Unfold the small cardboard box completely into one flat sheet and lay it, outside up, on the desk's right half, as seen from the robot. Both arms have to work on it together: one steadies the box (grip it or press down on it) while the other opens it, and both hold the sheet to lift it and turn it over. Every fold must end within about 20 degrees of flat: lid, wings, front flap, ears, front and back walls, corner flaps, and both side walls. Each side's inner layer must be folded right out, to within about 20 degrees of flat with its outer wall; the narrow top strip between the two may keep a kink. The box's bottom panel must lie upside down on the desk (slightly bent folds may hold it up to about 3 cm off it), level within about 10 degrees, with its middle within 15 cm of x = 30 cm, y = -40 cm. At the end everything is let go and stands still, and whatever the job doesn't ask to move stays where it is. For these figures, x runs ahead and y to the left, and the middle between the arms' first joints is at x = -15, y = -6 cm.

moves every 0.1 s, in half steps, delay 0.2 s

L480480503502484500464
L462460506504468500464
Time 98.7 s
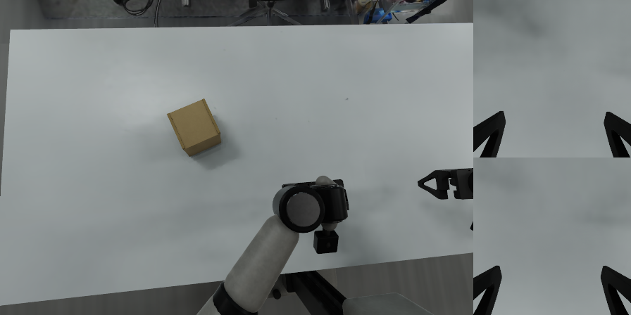C582 R640633253500600502400500495089e702575195 L550634245506600499400506492089e491574180

L445460508504462504477
L441472506502462504500e504292500
L437484506500460504500e524310506
L427474519503460508500
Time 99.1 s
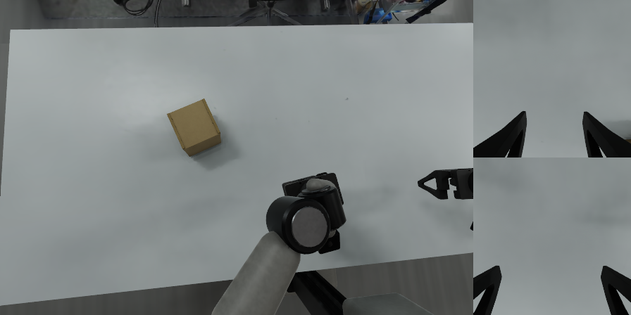C582 R640633253500600502400500495089e702575195 L543626248507600505405508469052e490555178

L431466538508460507500
L434476534506458502500
L436480536506458502500
L435480538508460503500
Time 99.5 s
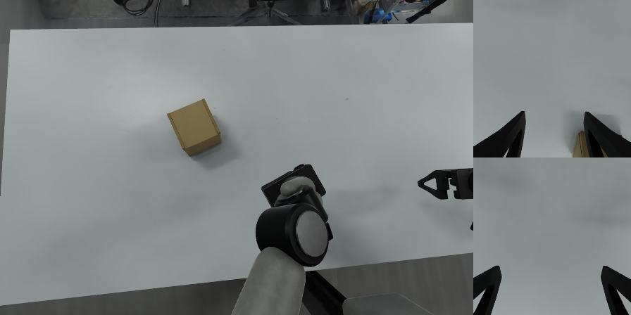C582 R640633253500600502400500495089e702575195 L529622252501600509416506445052e493533178

L435484538508458503500
L436488536506458500500
L436490536506458500500
L436492536506458500500
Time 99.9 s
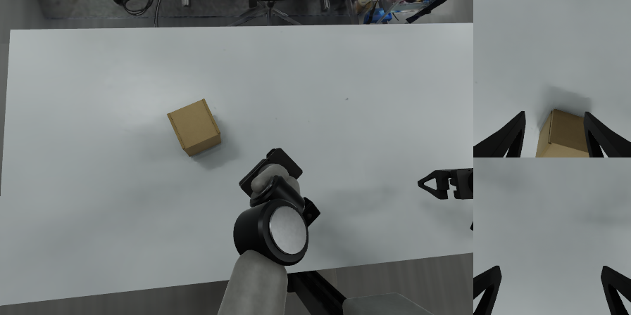C582 R640633253500600502400500495089e702575195 L517619260497599514434508425052e494530177

L438496532506458500500
L440498532506458500500
L440502532504458500500e484546501
L440504532504460500500e482556503
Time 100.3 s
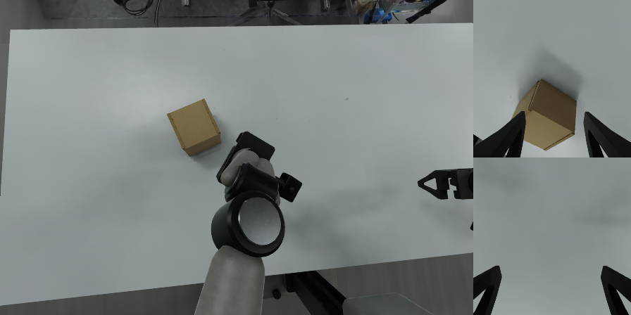C582 R640633253500600502400500495089e702575195 L504618267490598518457512410052e493533177

L442506532504460498500
L440502534506460500500
L438506534506458500500
L442520526504458498500
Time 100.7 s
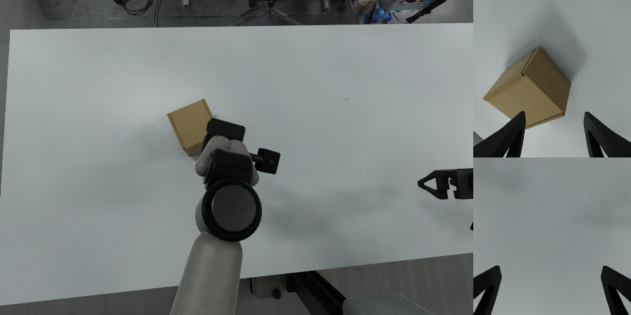C582 R640633253500600502400500495089e702575195 L491617275484597519483516403052e490544178

L444526522502460496500
L446526525504460496500
L471516516502474496500
L477508517504478496500
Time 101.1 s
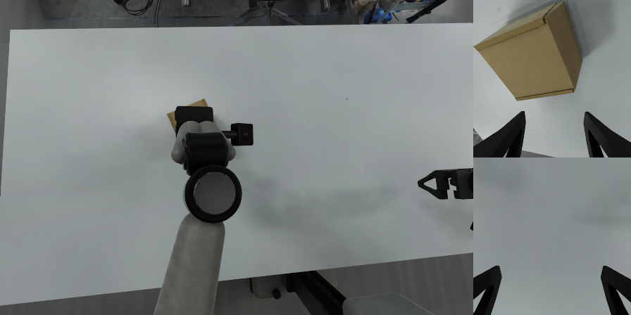C582 R640633253500600502400500495089e702575195 L478620280477596517510520403052e489559180

L469510514504476498500
L463514512504474498500
L488514505500486496500
L488510503500488496500
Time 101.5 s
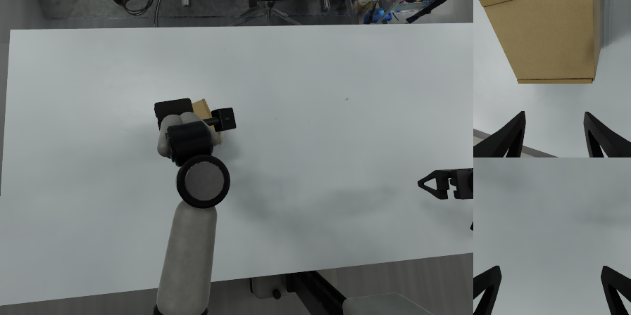C582 R640633253500600502400500495089e702575195 L471622283474595517524524406052e490567183

L486512501500486498500e503498512
L484516497500484498500e503496510
L490510501502488498500
L490504505504490498500
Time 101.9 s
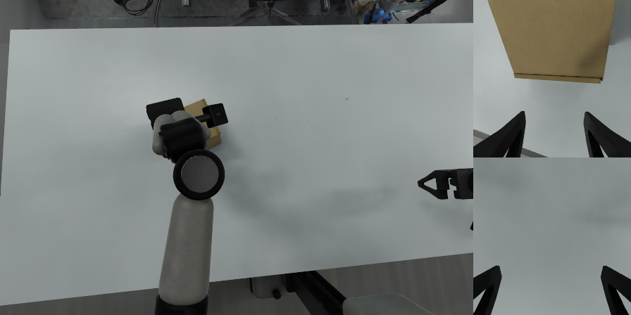C582 R640633253500600502400500495089e702575195 L468626282474595514532522408052e491569185

L492504503502492498500
L492506501502492498500
L492506501502492498500
L492506503502492500500
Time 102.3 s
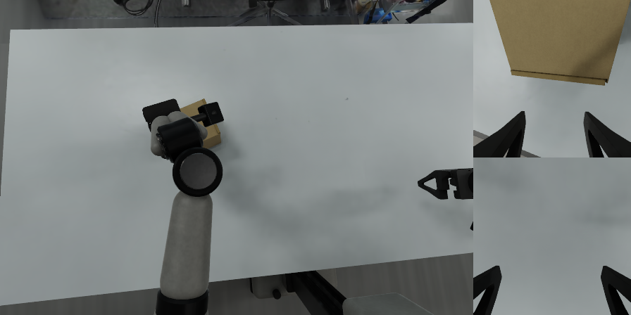C582 R640633253500600502400500495089e702575195 L466626283473595514537524410052e492570186

L494506504502494500500
L500504502e502492506
Le500490504
hold
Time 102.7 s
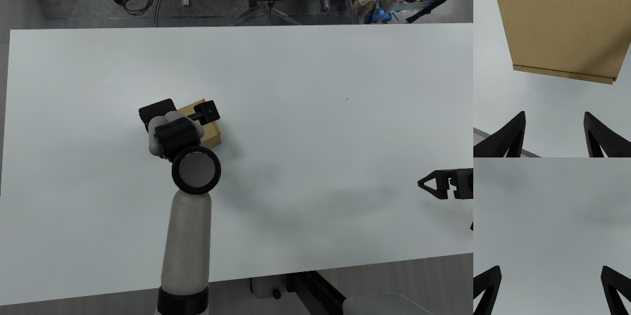C582 R640633253500600502400500495089e702575195 L465627283472595515539525411052e492571186

L496498500
hold
hold
hold
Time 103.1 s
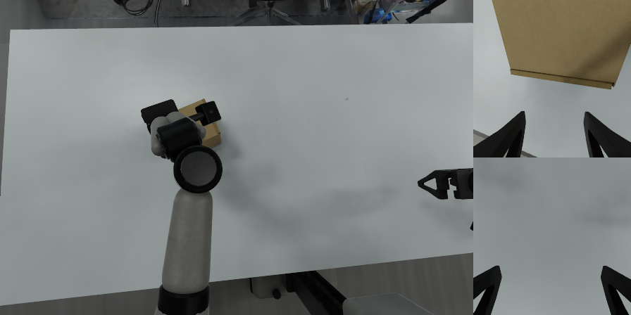C582 R640633253500600502400500495089e702575195 L465627283472595514539525411052e492570187

hold
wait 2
L488524501498500496500
L472548502496502494500
L482568503496504494500
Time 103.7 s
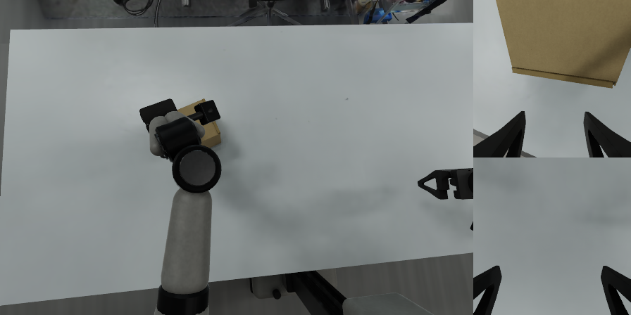C582 R640633253500600502400500495089e702575195 L463628283472595514541525412052e493571187

L500574504498506494500
L519550509498506496500
L526528508
L533508520498514498500
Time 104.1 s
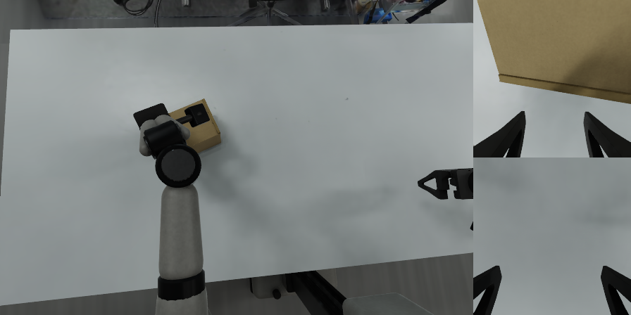C582 R640633253500600502400500495089e702575195 L460639284476596513541522411052e495575190

L532500528498526498500
L536498534498534498500
L536502530496532498500
L540504525494530498500
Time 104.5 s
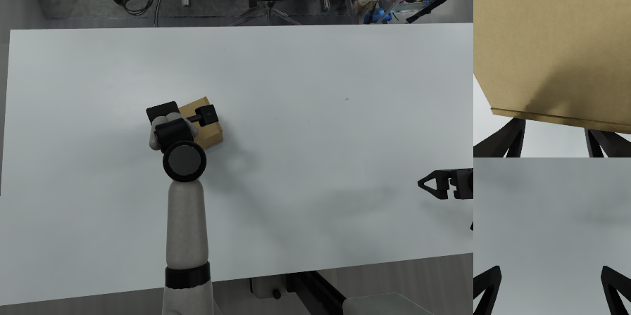C582 R640633253500600502400500495089e702575195 L466640289480597516528521406052e496577192

L543502523494530496500
L543504521494532496500
L539504517492530497500
L543504513492528497500
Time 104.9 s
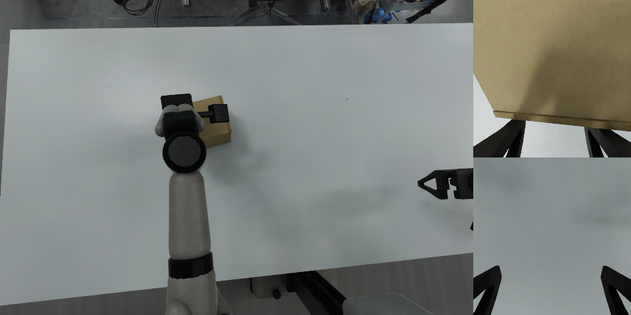C582 R640633253500600502400500495089e702575195 L473639294485597518509519402052e498577196

L545504511492526495500
L544504509490526497500
L542506507490526497500
L562504504490532497500
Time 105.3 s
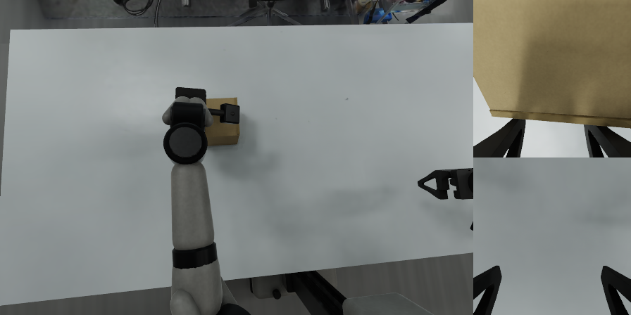C582 R640633253500600502400500495089e702575195 L480640297491598516493515401052e500577199

L574504501488536495500
L554506498490526497500
L552500497492520497500
L551502487488518499500
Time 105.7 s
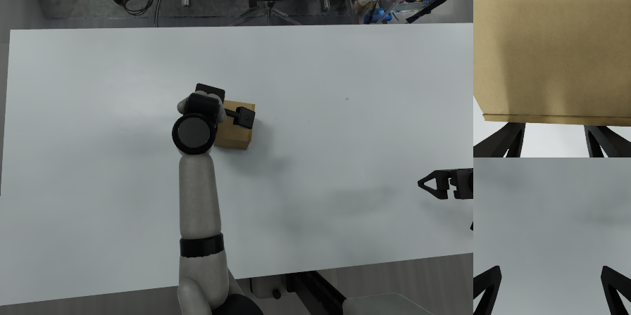C582 R640633253500600502400500495089e702575195 L492640298496599512474511404052e501576202

L557502488488520499500e501484508
L536500494494514500500e502482506
L526496496496510500500
L520496493496506500500
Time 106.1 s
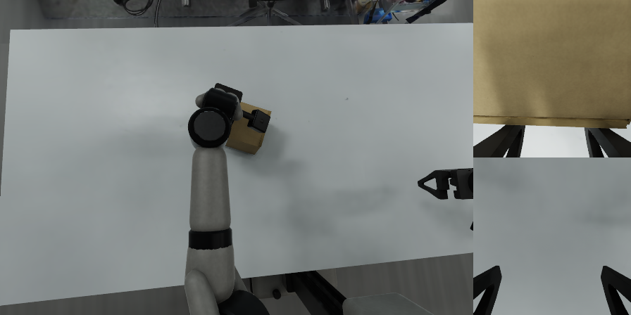C582 R640633253500600502400500495089e702575195 L501641296498600506465504407052e502576204

L523498489496508500500
L523500489496508500500
L517502489496506500500e498482502
L515504489494504502500e498480502
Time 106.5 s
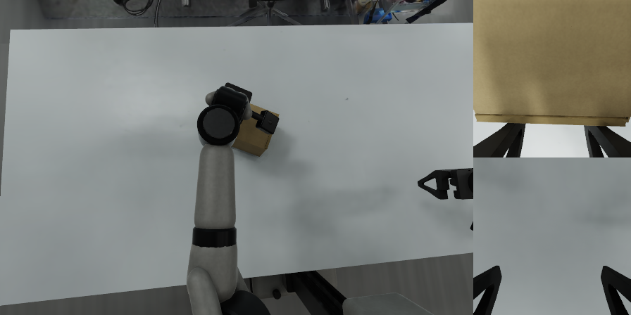C582 R640633253500600502400500495089e702575195 L505640296499600506462505408052e502574204

L510500495
L506496498498502500500
L510498495
L512498495
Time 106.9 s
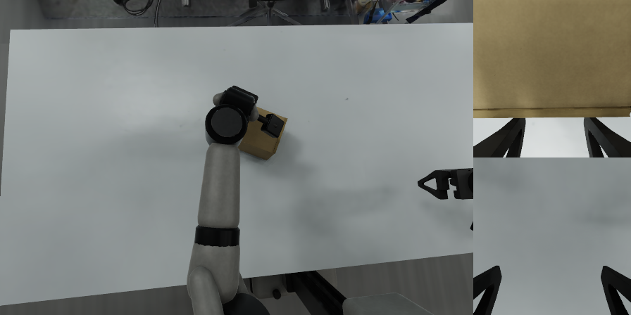C582 R640633253500600502400500495089e702575195 L507641295499600503460502408052e502572204

L508498495e500484502
L504502494e500486504
hold
L494496502
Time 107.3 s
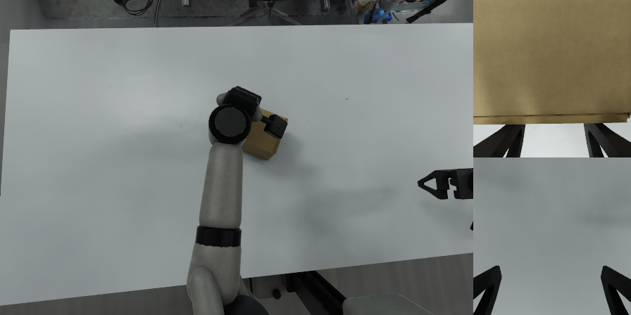C582 R640633253500600502400500495089e702575195 L510641293500600501458501409052e502571204

L496498502
hold
hold
hold
